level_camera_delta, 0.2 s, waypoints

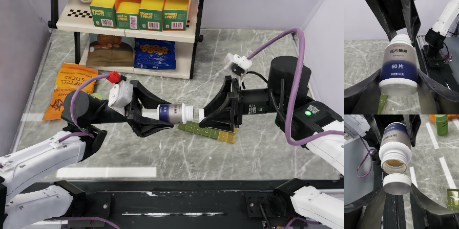R 84 482 238, -98 19 3, 10 39 92, 38. L -1 481 243, 99 -17 -1, -1 -1 -100, 50. Camera 755, 1 89 45, 100 -2 0

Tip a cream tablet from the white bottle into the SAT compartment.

R502490500503499501462 L500500500500500500458
